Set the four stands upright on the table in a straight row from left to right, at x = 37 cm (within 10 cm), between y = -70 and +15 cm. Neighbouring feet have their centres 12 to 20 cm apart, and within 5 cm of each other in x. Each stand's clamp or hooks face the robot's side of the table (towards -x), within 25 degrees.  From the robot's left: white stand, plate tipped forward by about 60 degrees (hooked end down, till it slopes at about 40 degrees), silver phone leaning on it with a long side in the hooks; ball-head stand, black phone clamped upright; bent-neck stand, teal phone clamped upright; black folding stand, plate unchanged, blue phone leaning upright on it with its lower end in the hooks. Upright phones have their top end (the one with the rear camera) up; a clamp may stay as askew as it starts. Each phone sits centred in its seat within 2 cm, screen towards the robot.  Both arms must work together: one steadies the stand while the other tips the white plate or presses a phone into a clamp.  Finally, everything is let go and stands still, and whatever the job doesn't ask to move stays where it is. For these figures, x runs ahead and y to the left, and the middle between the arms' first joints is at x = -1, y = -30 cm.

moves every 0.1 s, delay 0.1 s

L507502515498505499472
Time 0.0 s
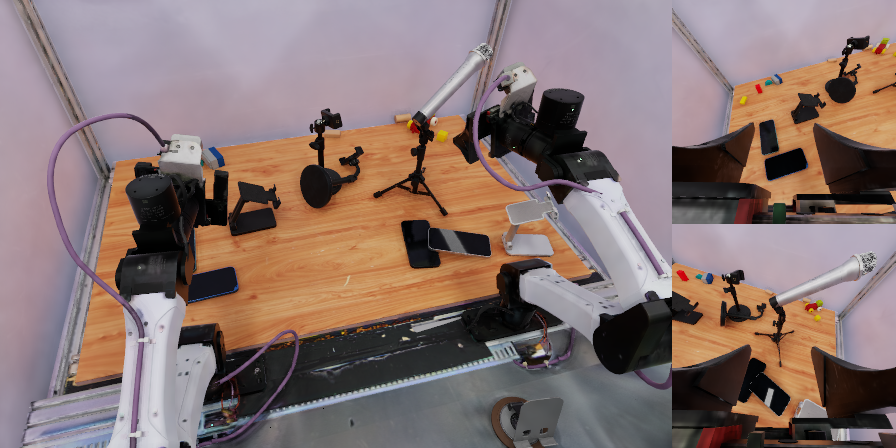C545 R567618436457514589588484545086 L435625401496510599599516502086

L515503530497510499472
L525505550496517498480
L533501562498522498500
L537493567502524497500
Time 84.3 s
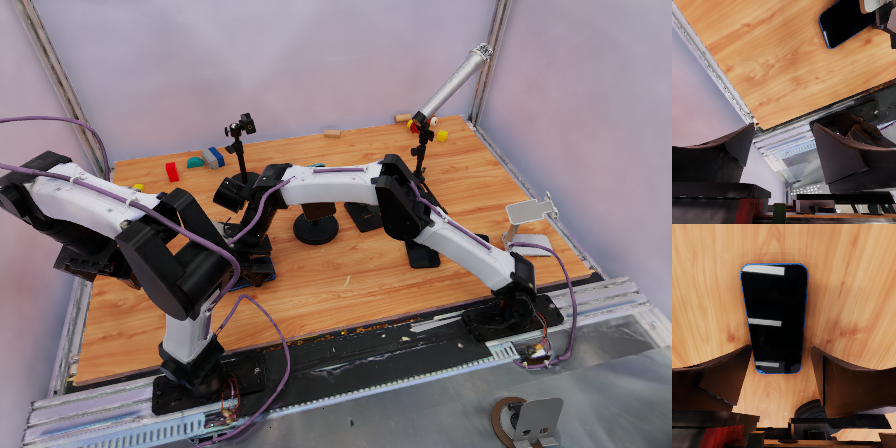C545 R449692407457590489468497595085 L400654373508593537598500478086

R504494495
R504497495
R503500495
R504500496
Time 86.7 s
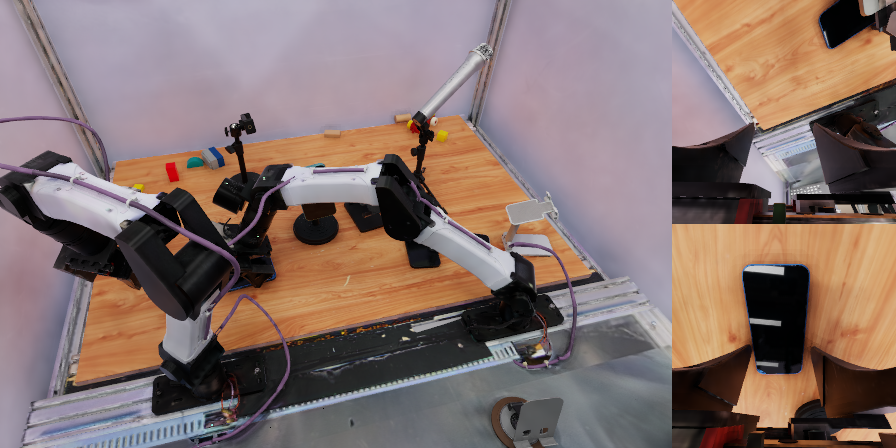C545 R449692406458590488468497595074 L400654373508593537598500478086

R503502498499499499460
R503502500499499499460
R503502499499499499460
R503502500499499499460
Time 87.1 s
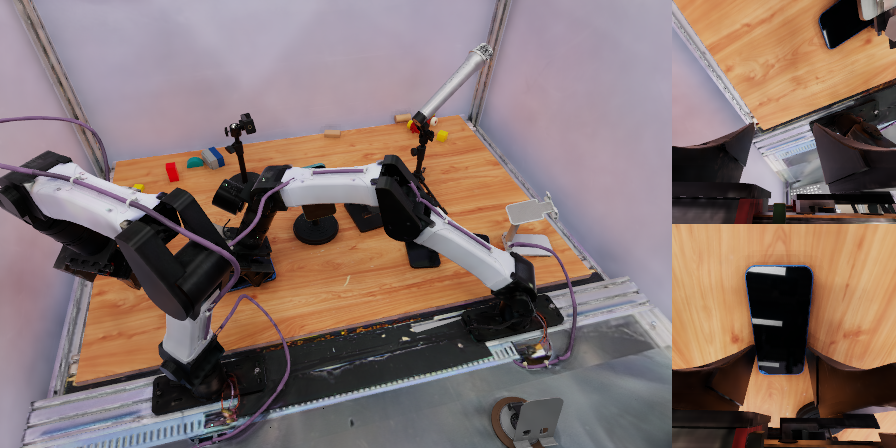C545 R449692406458590489467497594071 L400654373508593537598500478086

R503502500
R503502499
R503502499
R503502499
R503492500
R503481499
R503470500
R504460500500500500490
R505443506503504504490
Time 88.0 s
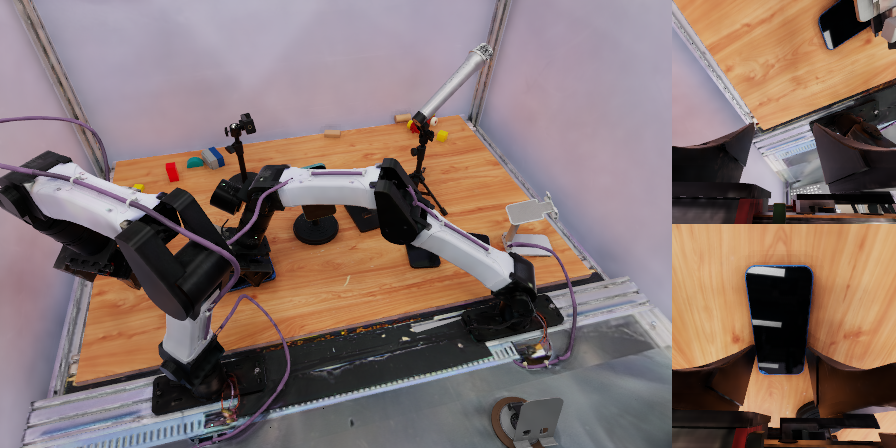C545 R449692405460591488467498594071 L400654373508593537598500478086

R503427513506507509490
R499409525510513516490
R497389535513517521490
R494375543515520526490
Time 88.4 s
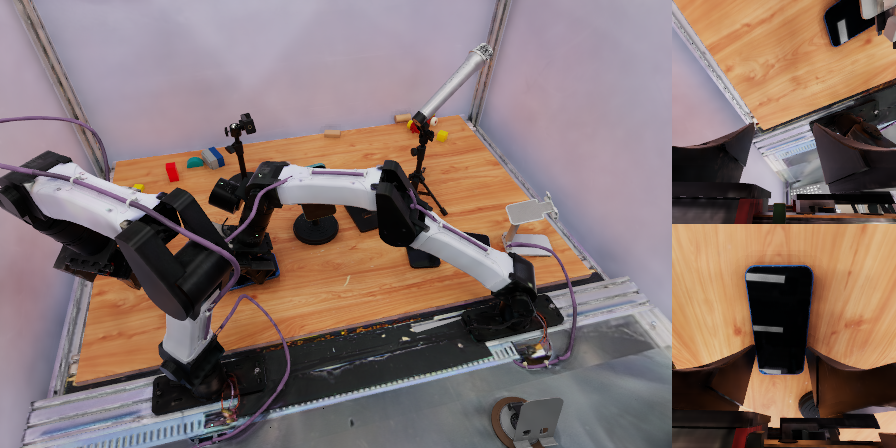C545 R452687407463593495473494596071 L400654373508593537598500478086

R492369549516521530490
R496375553515523531490
R500379559515525531490
R510383563513527530490
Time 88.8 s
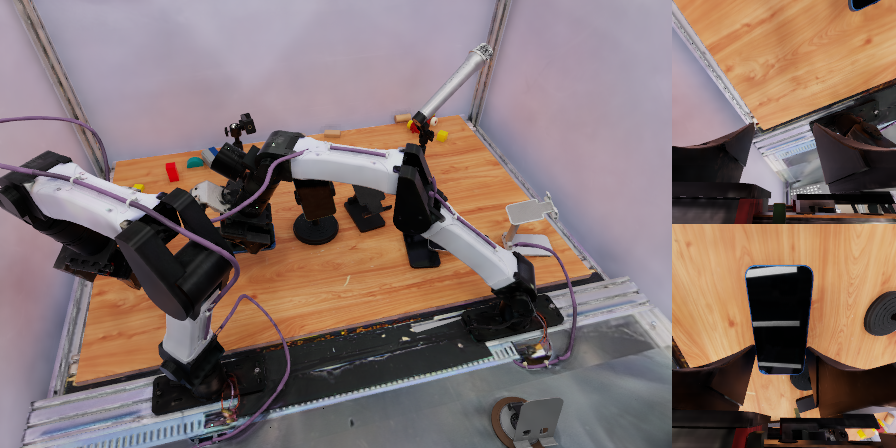C545 R451666416450586513491480598071 L400654373508593537598500478086

R519386564512529529490
R531392561510529528490
R540396558510530528490
R551404553509530528490
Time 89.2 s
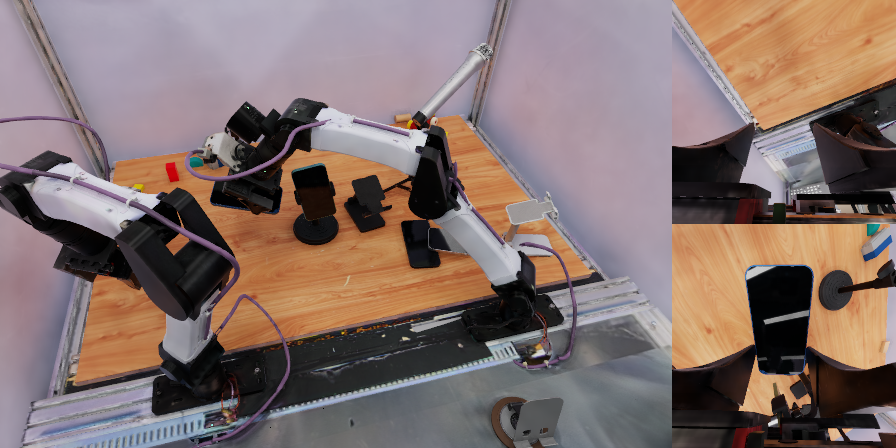C545 R459652430447579532517473595071 L400654373508593537598500478086

R556407550509530529490
R561416544508530530490
R565425541508531530490
R569438537509531530490
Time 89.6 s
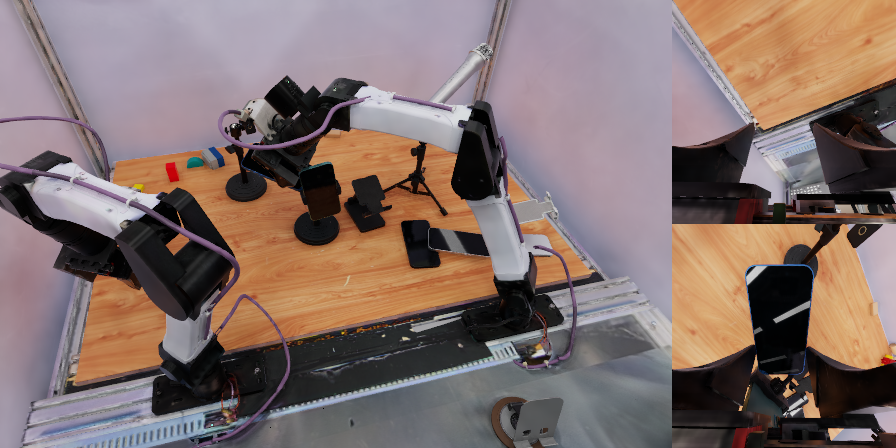C545 R474644438449574545540475588071 L400654373508593537598500478086

R570447535510531530490
R567464529510531529490
R566483525509531527490
R562504521509531524490
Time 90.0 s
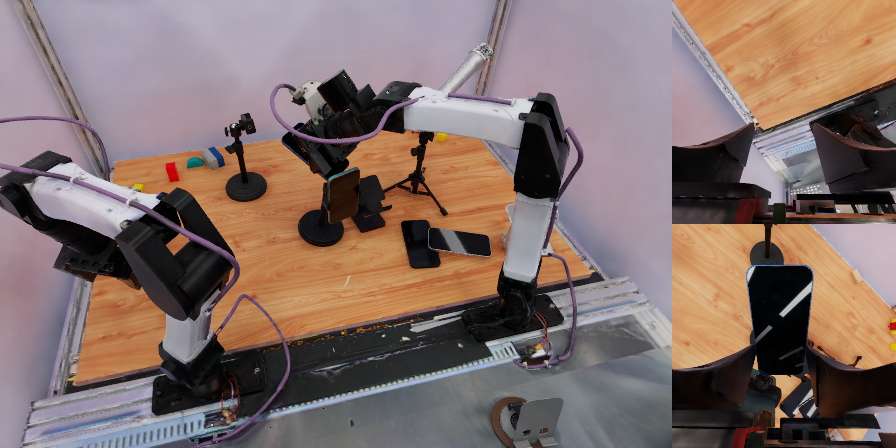C545 R495639442448559561568485572071 L400654373508593537598500478086

R562523519507531520490
R558536518505529515490
R553543516503526511490
R545540513501521506490
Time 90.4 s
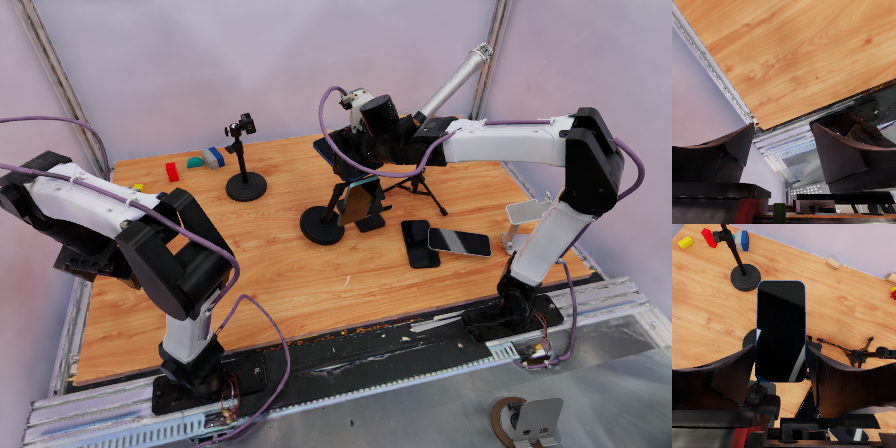C545 R509648444454546576585498552071 L400654373508593537598500478086

R537533510500517504490
R521503511504512507490
R507476516508509511490
R508474515507508509490
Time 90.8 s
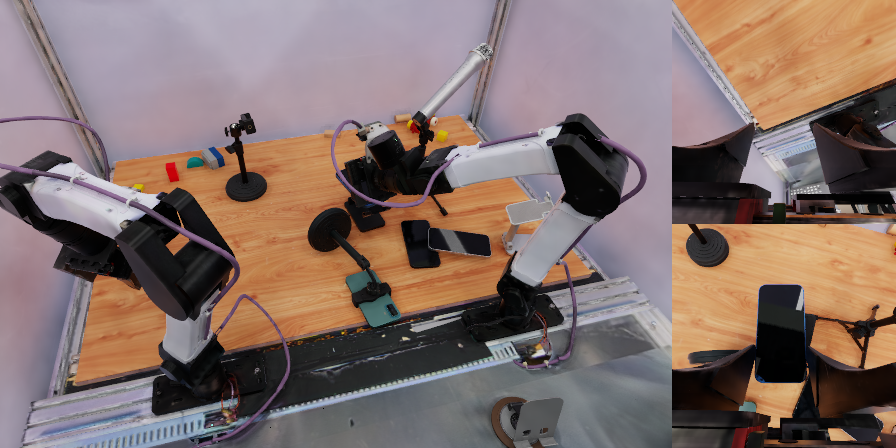C545 R516662443463552577589497545071 L400654373508593537598500478086

R508474514507507508490
R507474514507506508490
R506474514507506508490
R505475512506505508490
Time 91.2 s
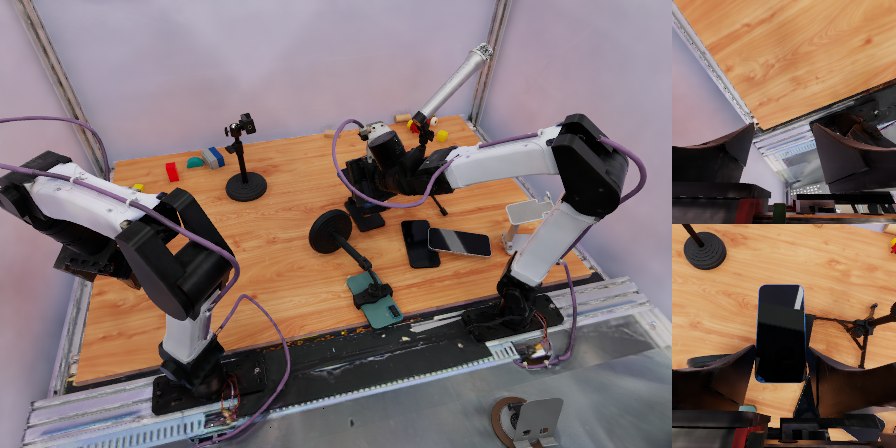C545 R517662444465552578590496543071 L400654373508593537598500478086

R502476509506503508490
R498479505505501507490
R497487502503500504490
R497496500
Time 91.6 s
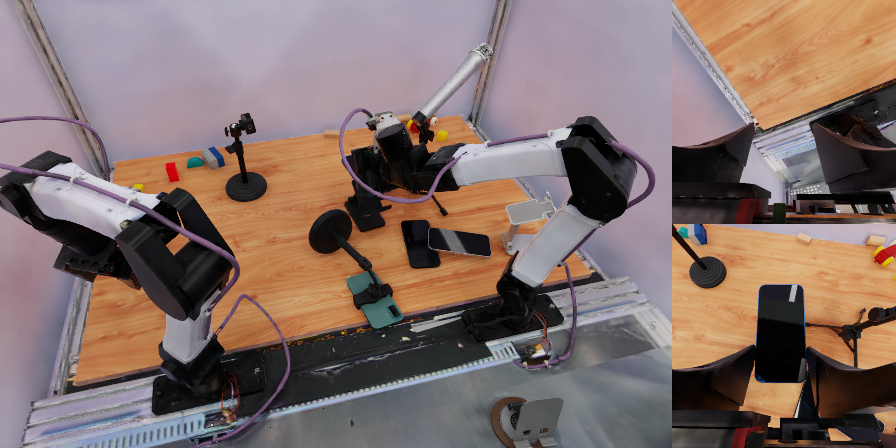C545 R519656447465544583592500539071 L400654373508593537598500478086

R498503499
R498503499
R498503499
R498503499
R498503499
R498503499
R499503499
R499502500
hold
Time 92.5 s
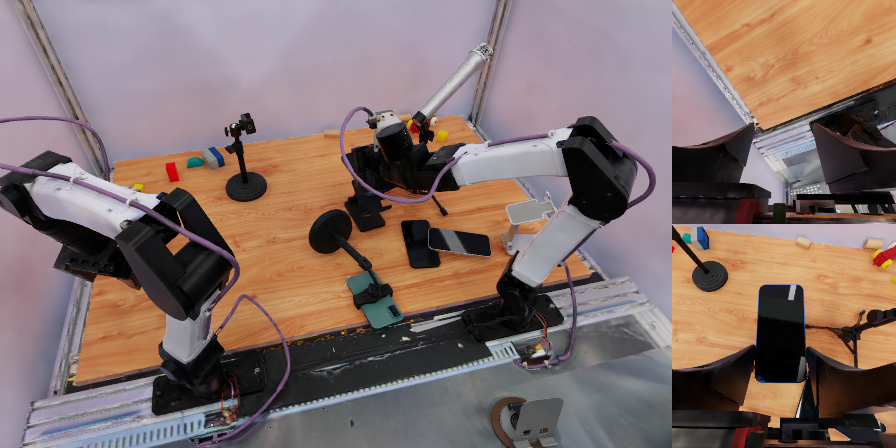C545 R519656447466545583592500538071 L400654373508593537598500478086

hold
hold
R499498499
R499498500
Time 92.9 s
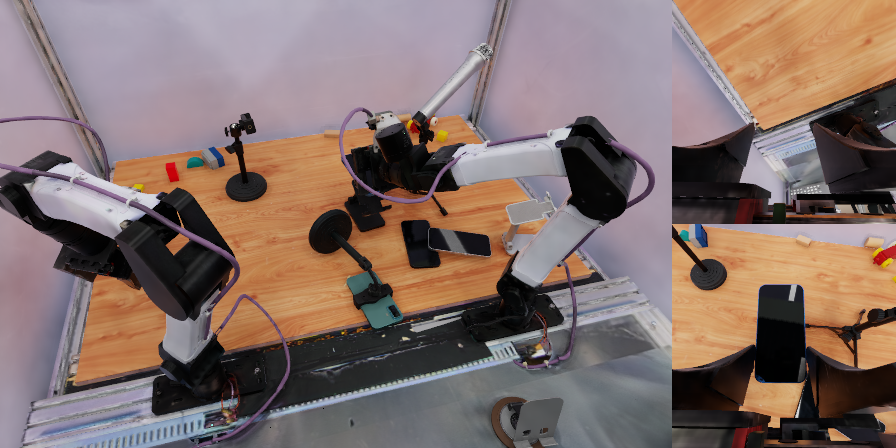C545 R519657447466545582592500538071 L400654373508593537598500478086

R499498500
R499497500
R498497500
R499500501506500503490
R499503503512500506490
